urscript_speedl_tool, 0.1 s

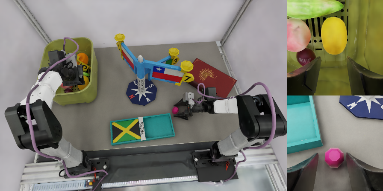R 173 789 304, -94 32 9, 10 0 100, 58. L -361 701 434, -5 85 53, 100 0 9, 54. Camera 816, -1 89 45, 100 1 0

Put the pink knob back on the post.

speedl(in_tool([0.000, -0.004, 0.001, 0.00, 0.00, 0.00]), a=5) # right
rq_move(87) # right
speedl(in_tool([0.000, 0.000, 0.000, 0.00, 0.00, 0.00]), a=5) # left
rq_move(98) # left
